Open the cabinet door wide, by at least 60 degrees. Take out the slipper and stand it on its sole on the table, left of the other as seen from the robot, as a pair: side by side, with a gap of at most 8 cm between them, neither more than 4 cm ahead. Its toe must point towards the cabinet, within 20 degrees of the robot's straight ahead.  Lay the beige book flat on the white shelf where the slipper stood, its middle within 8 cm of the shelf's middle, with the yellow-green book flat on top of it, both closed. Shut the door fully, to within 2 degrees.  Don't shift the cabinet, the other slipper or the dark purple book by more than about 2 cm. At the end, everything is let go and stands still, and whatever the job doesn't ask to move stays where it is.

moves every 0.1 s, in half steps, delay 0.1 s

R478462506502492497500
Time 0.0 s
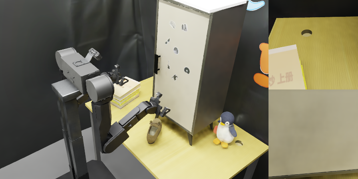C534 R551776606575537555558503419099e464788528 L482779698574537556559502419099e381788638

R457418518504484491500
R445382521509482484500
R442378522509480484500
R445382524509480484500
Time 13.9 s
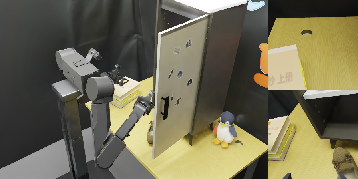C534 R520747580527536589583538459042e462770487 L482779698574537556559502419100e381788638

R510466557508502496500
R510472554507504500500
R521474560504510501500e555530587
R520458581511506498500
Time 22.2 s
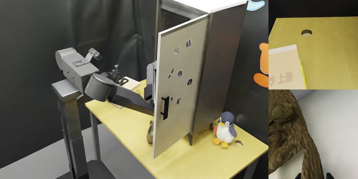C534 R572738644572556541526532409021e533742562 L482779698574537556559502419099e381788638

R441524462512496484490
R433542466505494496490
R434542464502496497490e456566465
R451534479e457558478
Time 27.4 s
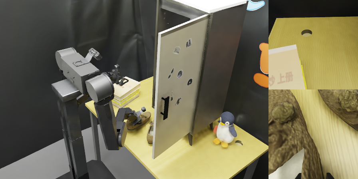C534 R511832628546580539546516413021e478787538 L482779698574537556559502419099e381788638

R486520499498502506490e476506505
R484514498
R482514497
R482514497499502504518
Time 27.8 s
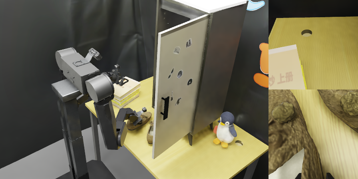C534 R512833629546580539545517412021e477787539 L482779698574537556559502419099e381788638

R482516497499502504518
R484512498499500504516
R488512493
R496510492
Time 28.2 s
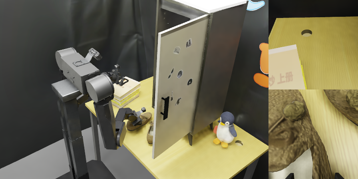C534 R510834630545580540545518413037e476788539 L482779698574537556559502419099e381788638

R498508493
R501506496
R489480487
R478454479
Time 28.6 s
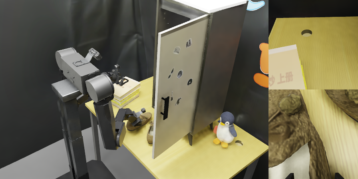C534 R510835629544581538544517412037e476788539 L482779698574537556559502419099e381788638

R473430483
R471426486505496496500
R472418487505496496500
R472412487504496498500
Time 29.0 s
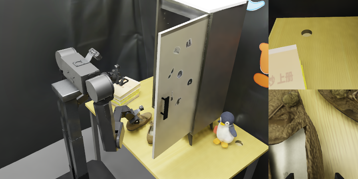C534 R505824624545582536543516411037e476787535 L482779698574537556559502419099e381788638

R484438498507496498500
R496468509508494496500
R500490503
R503494502
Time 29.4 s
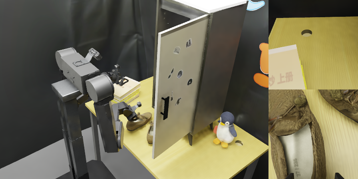C534 R502816622545581538543517412037e477787534 L482779698574537556559502419099e381788638

R502494504
R502494504
R499496502
R500494503
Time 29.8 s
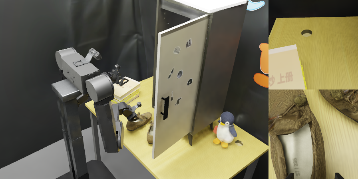C534 R502816622545581538544517412037e477787534 L482779698574537556559502419099e381788638

R500496503
R502496504
R502498501
R503496502
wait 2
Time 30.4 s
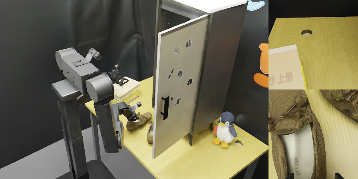C534 R502816622545581538544517412037e478787533 L482779698574537556559502419099e381788638

hold
hold
hold
R503486475506496499496 L497510483506502509485
R508470449511490498500 L496520468510504517485
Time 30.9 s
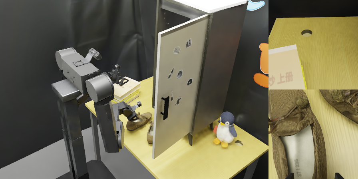C534 R502815622545581539545517412037e478787534 L482779698574537556559502419099e381788638

R512462427512488497500 L499524450509508519493
R505480439506494499500 L493522458505506514500
R502476450507494500495 L492524460505506514484
R501466451514490501495 L492524457510504520484
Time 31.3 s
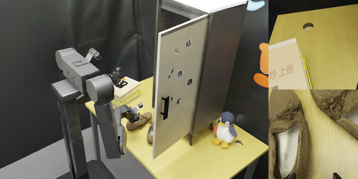C534 R504808613543576549554522419032e482782517 L482782693571541558556516419080e380788637

R509464423511490498500 L494530444509506521492
R512480437504496498500 L497522453503506512500
R508474449507494498495 L497522456501506513485
R501468451514490501495 L493524455507506518484
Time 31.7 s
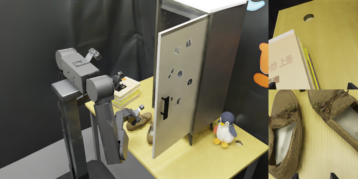C534 R506803603541572556559526424029e483776503 L481786688567545559552528419067e378788635

R511466421510490497500 L495528442507508520492
R513480438502496497500 L495526452502506514500
R511474448507496498495e487450436 L497520456503504512484
R502468450513490499495e484434427 L493524455509504519484
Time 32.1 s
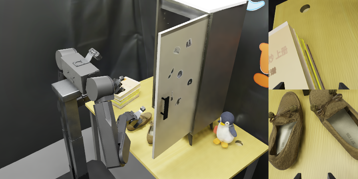C534 R507796593535566566566533432023e484763486 L480790681562550561545541420047e377788633

R512470419508490496500 L495532439506508519492
R516482440502494497500 L495526452502506514500
R513480445502494497495 L496526458502506514486
R506470448511492498495 L495526459506506519485
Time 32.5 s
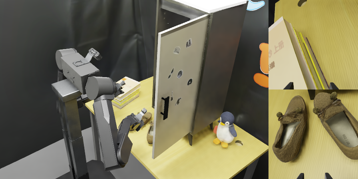C534 R509789584531559575572537441018e484747473 L479793675558552562538551423030e376788631

R512474419504490495500 L495534446505506521492
R514486443501494496500 L496530458502504514500
R514492443500496497500 L499534464500508517491
R512486437507494498500 L496532475503508522491
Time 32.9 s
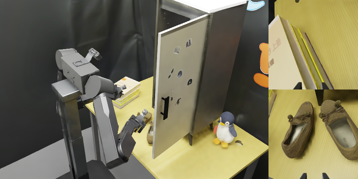C534 R509782574526552582577540450014e487728464 L479796669554555564529559425016e377788629

R515490412499492494500e498384469 L498528479505510524500
R520500435495498496500e490432480 L501518486504506515500
R518506434494504495495 L504512501505508514500
R510498428498502493495 L509514511506512519500
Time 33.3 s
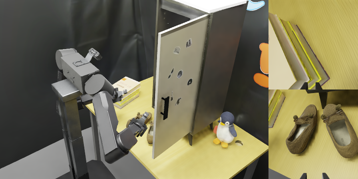C534 R510777564522547585581540457012e486712459 L478801664549561562517563424007e378788630

R510506408491504491500 L513510522509512521500
R515510432493508492500 L515500521506508512500
R512512429490512490500e407502479 L515500523503510510494
R502512422488510486500e387506479 L512506534503514517494
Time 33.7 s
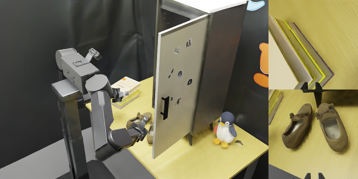C534 R510776553523547585583535458007e476705455 L479803666546566560504566425004e380788636

R506514403489520487500 L515500553507512520500
R503518428489512495500 L513494547506506512500
R506514430487510491500e415508497 L513496544505506511500
R505512422486510485500e390520501 L510506544501510518500
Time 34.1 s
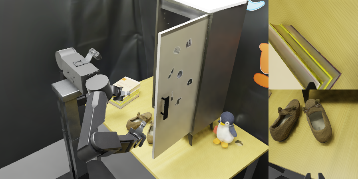C534 R509777541530550582584528453007e460705453 L481804670543570556489566426000e384787644

R516514400489522485500 L516500563504510518500
R515512429490512490500 L513492557506506512500
R532508442494502488500e466520505 L509496549505506514500
R543506437499496487500e478534506 L510504547501510518500
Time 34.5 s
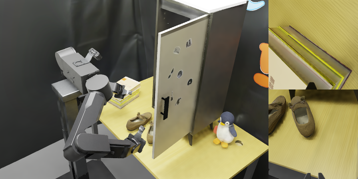C534 R511777530539550577582519446007e446706453 L483805677540574554477565428000e387786652

R575506421501502481500 L516500563503512520500
R550510438495504489500 L511494555505504511500e526490529
R553508457499498492500 L508496550505504511500e525492520
R562496469508488489500e546528501 L510506540500508517500
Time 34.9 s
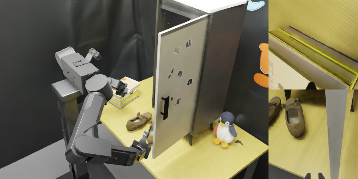C534 R518777521538544582587514452007e447711454 L484806684534579551462561431000e393783660

R588502458505486486500e569534504 L523500547500510517500
R572502459501498488500 L520490544503506510500
R564506460500496493500 L509496549502506514500
R562500466507488490500 L505506551502510521500
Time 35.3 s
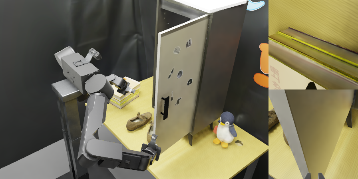C534 R529776518533536587592510461007e457715454 L487807689530582548452557433000e398781664

R590498462505488486500 L514498565505510521500
R561502470502496494500 L510492547503506512500e529484524
R548498488501492496500 L503496522e514498501
R544484507506480495500 L502502507
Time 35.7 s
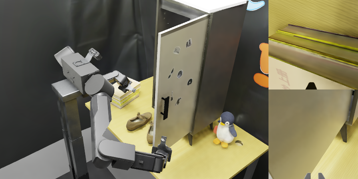C534 R541773515524527593596505474007e471718456 L488808697523585547440550438000e403777671

R556482511502482494500 L506504495
R549470524500484493500 L505502496
R527476534500482497500 L504502498
R518480540500478500500 L504500498
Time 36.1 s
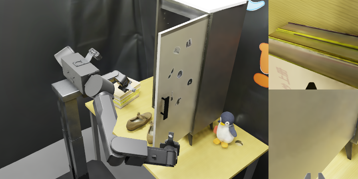C534 R549767521511522597599502488007e484716459 L488808697522585547440550438000e403777670

R517484525498486499500 Le506508485
R519486519497490498500e544464515 Le506508485
R511492515499492502500e541464515 L502500497
R509494519496488502500
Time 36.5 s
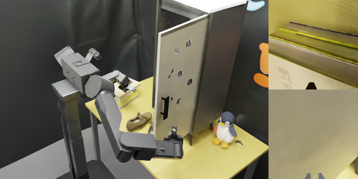C534 R551762528501520598600500499007e493713462 L489808698522585548440550438000e404778669

R515484516501492498500 L497502500
R513494509498496499500 L497502500
R510502503496498499500
R510498503498498499500 Le505508484
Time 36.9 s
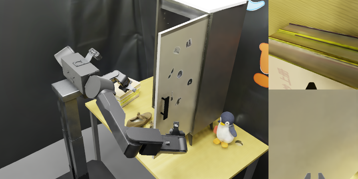C534 R552759533493520598600501507007e500707465 L489808697523585547440550437000e405778669

R511494505500496497500e522478511 Le506510482
R512498504e523476512 L502500494
R506502502494496501500 L498504493
R506500499 L495504496
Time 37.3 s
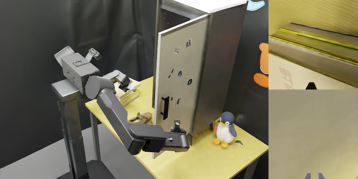C534 R553758535489520597599500511007e504704467 L489807698522585547441550437000e406779667

R505504496 L495504496
R508504493 L497504498
R506504492 L497502498
R506504492
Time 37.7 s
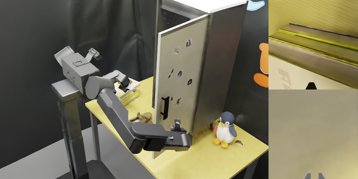C534 R553758535488520597599501512007e505703467 L489808697522586547440550437000e405779667

R506504492
R504504495
R502504497
hold
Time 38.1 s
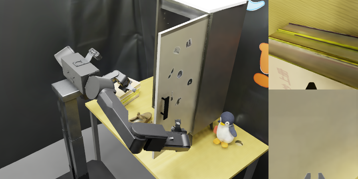C534 R554758535489520597599501511007e505703468 L489808697522586547440550437000e405779667

hold
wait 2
L501530498
L501560496500498500500
L493568490
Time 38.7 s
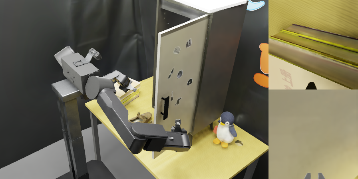C534 R554758535490520597599501511007e505703468 L490809698525584548443553437000e405779666

L485572494499500509500
L489566505
L486546505500500507500
L479528509500500510500
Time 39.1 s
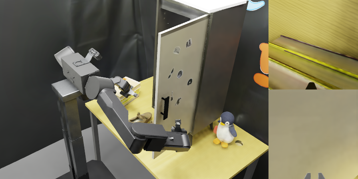C534 R554758535489520597599500511007e505703468 L491820695525585547443552436000e404780666

L472512522
L464506533
L452506542
L453504540
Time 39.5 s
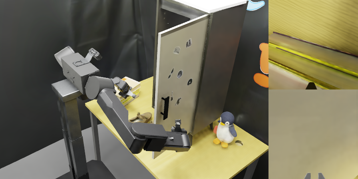C534 R554758535489520597599500511007e505703468 L489822697523585547442551436000e403779667

L459500539
L458498541
L446500550505498504500
L440500558506496505500
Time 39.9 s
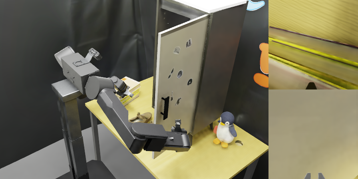C534 R554758535489520597599500511007e505703468 L484822700526586544441550437000e397778669

L439502560505494506500
L439502560505494506500
L450504548505494506500
L460504538504494508500
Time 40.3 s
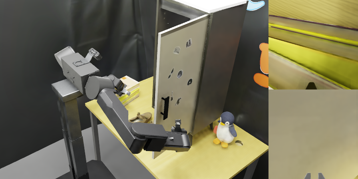C534 R554758535489520597599500511007e505703468 L479822705526585545441551437000e392777672

L493498510502496507500
L519490491504496505500
L527456487500508490528
L529422487495520476528
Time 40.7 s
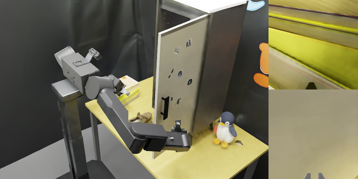C534 R554758535489520597599500511007e505703468 L477821704523586546440550437004e391777672

L507392515501522468540
L482394534505520469533
L446432537507512473533
L429464532508504476519
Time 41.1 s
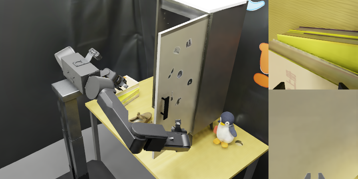C534 R554758535489520597599500511007e505703468 L480804703548579538444561444055e383773676

L423486528508500486508
L426494530507498488500
L430492535509496484500
L417504536508494486500
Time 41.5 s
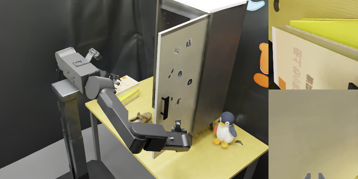C534 R554758535489520597599500511007e505703468 L470801707559570539453570446068e366768676

L443508523505496494500
L446504523506496495500
L445494531508496486500e440464491
L414508536507494488500
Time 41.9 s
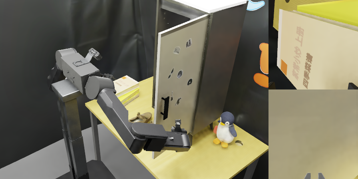C534 R554758535489520597599500511007e505703468 L459801711566562544463577448068e354764672

L438512527505496496500
L442514529505494496500
L440504535507496488500
L413520541505492489500
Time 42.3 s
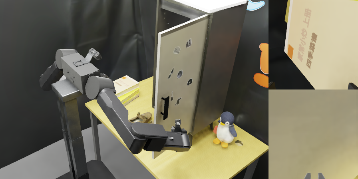C534 R554758535489520597599500511007e505703468 L447800715572550548475583450068e342759667

L435522532504494498500
L444528529509500494500
L447526528519510481500
L440546525509500494500
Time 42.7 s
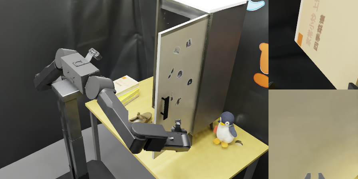C534 R554758535489520597599500511007e505703468 L439800718577540549482588456068e336756663

L452566512507502500500
L479548505520516490500
L476560509520518490500
L477570511519518491500
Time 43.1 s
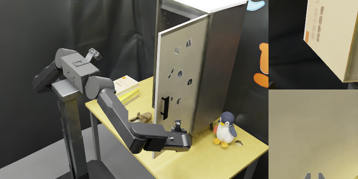C534 R554758535489520597599500511007e505703468 L430807720586524545488595473068e335758658

L489554522520514490500
L497544525517510490500
L497538520515508493500
L501528518507504498500
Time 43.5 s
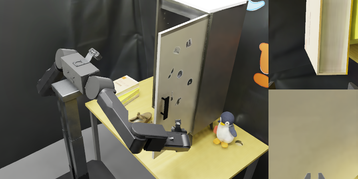C534 R554758535489520597599500511007e505703468 L426815719593511536493599488068e341764657

L505520516504502498500
L509510514509506494500
L512514514509506494500
L508518516509506494500
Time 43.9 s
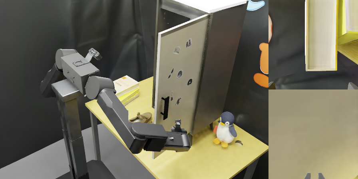C534 R554758535489520597599500511007e505703468 L424819720595507532495600494068e345767658

L507516515509506494500
L509518519505502496500
L511508515
L514500515
